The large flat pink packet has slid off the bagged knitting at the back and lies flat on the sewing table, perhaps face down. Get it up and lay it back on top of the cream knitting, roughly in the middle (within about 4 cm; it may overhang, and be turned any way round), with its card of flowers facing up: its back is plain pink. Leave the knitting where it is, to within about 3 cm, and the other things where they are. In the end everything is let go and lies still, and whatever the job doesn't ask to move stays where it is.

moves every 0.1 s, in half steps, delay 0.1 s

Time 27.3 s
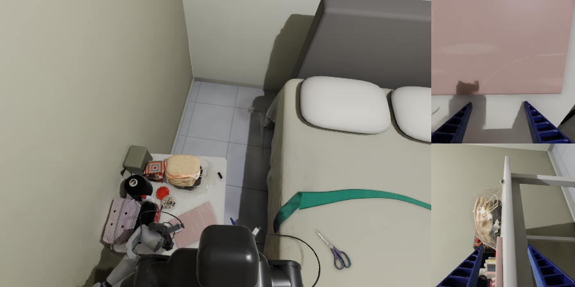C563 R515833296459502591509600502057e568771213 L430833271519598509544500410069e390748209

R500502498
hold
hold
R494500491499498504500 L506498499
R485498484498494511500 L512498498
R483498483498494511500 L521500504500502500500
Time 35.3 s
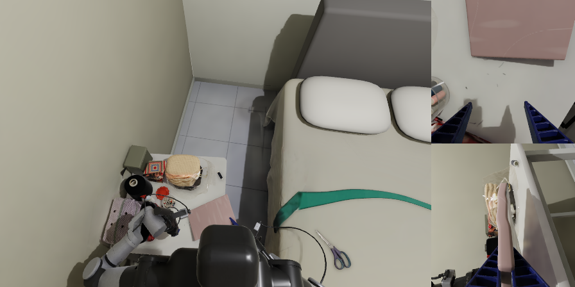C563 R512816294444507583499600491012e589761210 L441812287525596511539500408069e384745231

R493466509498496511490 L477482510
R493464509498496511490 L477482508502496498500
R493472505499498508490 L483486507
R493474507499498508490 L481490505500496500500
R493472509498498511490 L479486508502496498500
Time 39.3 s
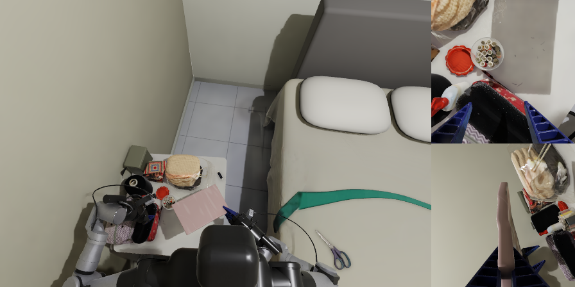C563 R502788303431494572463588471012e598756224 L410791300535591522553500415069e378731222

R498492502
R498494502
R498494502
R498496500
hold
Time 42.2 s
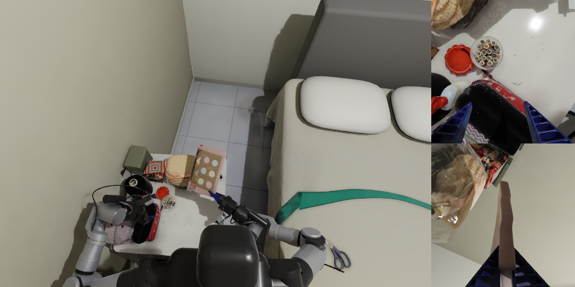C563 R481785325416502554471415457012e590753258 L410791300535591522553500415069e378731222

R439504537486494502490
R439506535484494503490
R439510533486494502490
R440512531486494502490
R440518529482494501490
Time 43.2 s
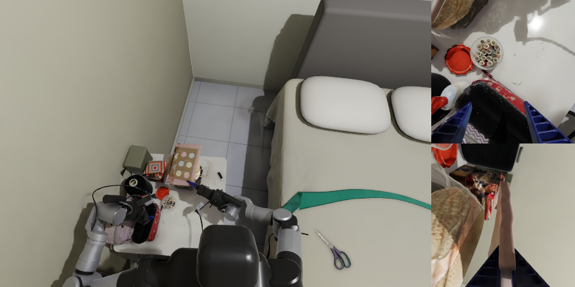C563 R453791338410510543479404480012e565752276 L410791300535591522553500415069e378731222

R493536505494502499490
R494530503496500499490
R498524502495500497490
R501514506
R500514502496502499490e486488513
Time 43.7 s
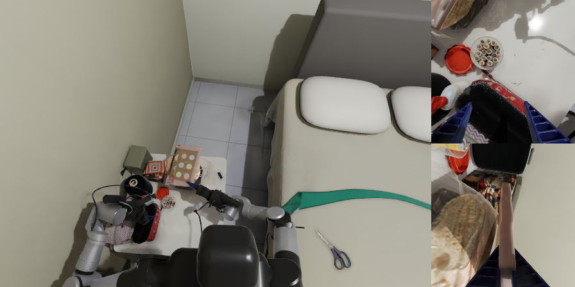C563 R452798338411513543479403486012e560751278 L410791300535591522553500415069e378731222

R500514502e484486515
R500514498498498498490
R502516502
R503514504498500498490
R500510500
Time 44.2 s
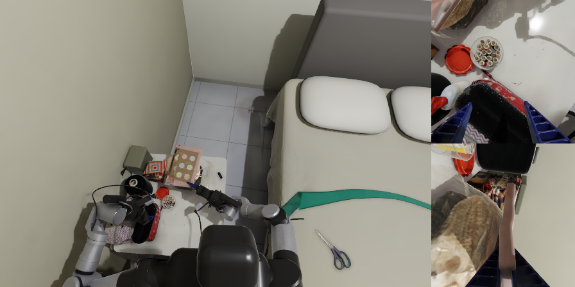C563 R451802339411515544478403490012e557748280 L410791300535591522553500415069e378731222

hold
hold
hold
hold
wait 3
R500500500500500500532
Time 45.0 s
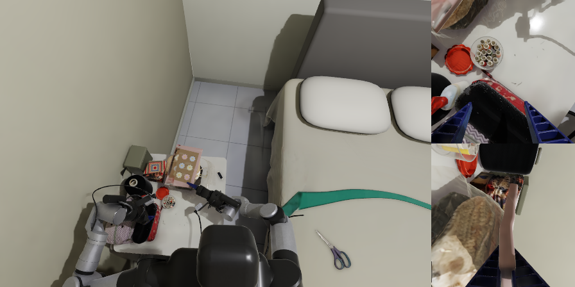C563 R452803339411516543478403490012e556748281 L410791300535591522553500415069e378731222

R500500500500500500532
R500500500500500500523
R500500500500500500505
hold
hold
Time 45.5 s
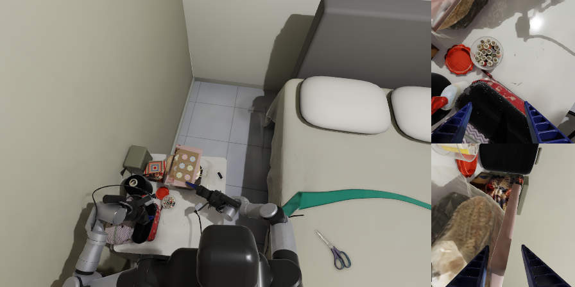C563 R452803339411516543478403490042e558747281 L410791300535591522553500415069e378731222

hold
R526498487
R552498475
R554500474
R542500474
R537500477
R533502480e538504483
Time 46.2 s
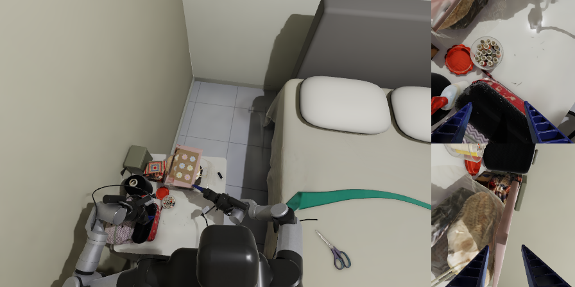C563 R462802334411516544478403489042e567746280 L410791300535591522553500415069e378731222

R525500481e532506484
R522500488
R517500491
R513500492
R513502492
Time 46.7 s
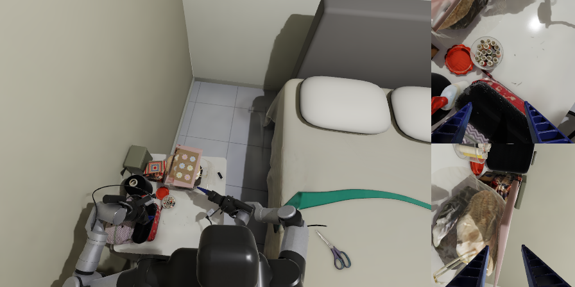C563 R468801331411516544478403490042e574746278 L410791300535591522553500415069e378731222

R514502489
R517502491
R511502492
R505502495
R501502496
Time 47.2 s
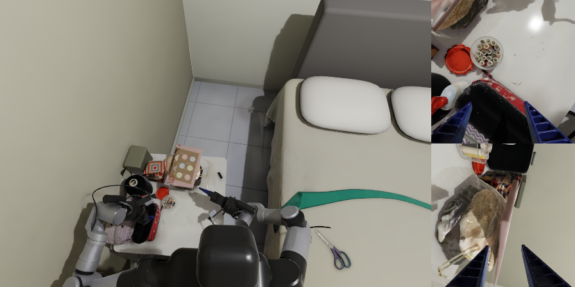C563 R470801329411516543478403490042e576745277 L410791300535591522553500415069e378731222

R504504497
R502504498
hold
hold
hold
hold
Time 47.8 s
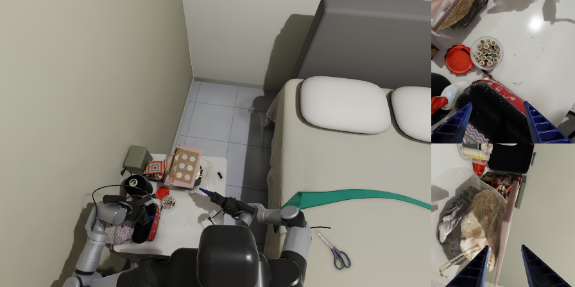C563 R471801329411516543478403490042e576746277 L410791300535591522553500415069e378731222

hold
hold
hold
hold
hold
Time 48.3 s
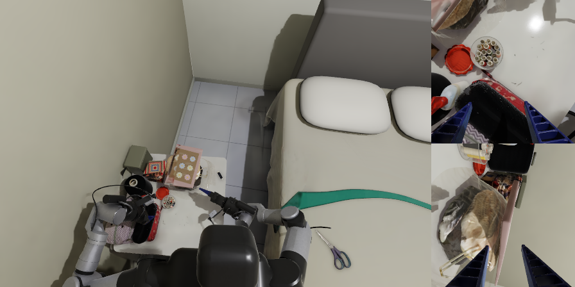C563 R471802329411516543478403490042e576746277 L410791300535591522553500415069e378731222

hold
hold
hold
hold
hold
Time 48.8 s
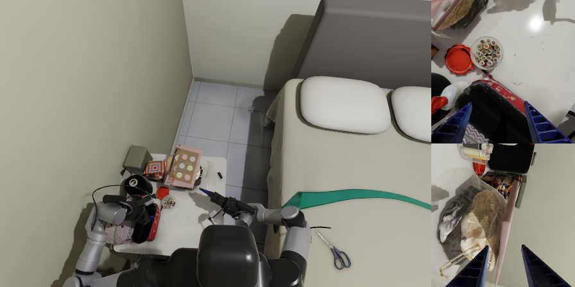C563 R471802329411516543478403490042e576746277 L410791300535591522553500415069e378731222

done
